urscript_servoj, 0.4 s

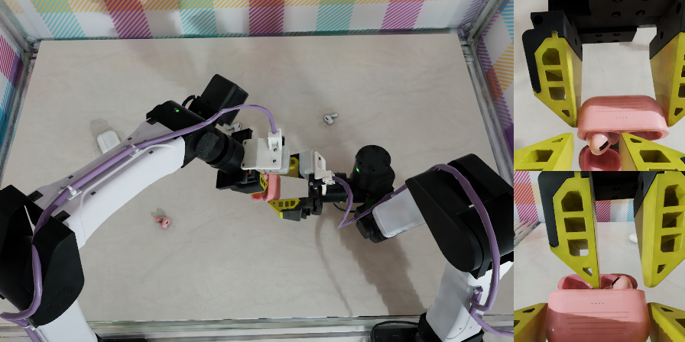R joints 20 113 32 73 -65 -7, 288 -37 106, 8 99 -7, 100 -8 0, 60. L joints -36 108 86 -45 28 56, 306 -14 127, -1 -58 -82, -99 10 -6, 29. Camera -6 2 812, 42 -1 -91, -3 -100 -1
servoj([0.3551, 1.9778, 0.5536, 1.2796, -1.1333, -0.1160]) # right
rq_move(90) # right
servoj([-0.6317, 1.8824, 1.4963, -0.7899, 0.4866, 0.9725]) # left
rq_move(176) # left

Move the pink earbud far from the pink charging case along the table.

servoj([0.3499, 1.9807, 0.5449, 1.2836, -1.1284, -0.1140]) # right
rq_move(201) # right
servoj([-0.5229, 1.7631, 1.4397, -0.9691, 0.4278, 1.0638]) # left
rq_move(147) # left
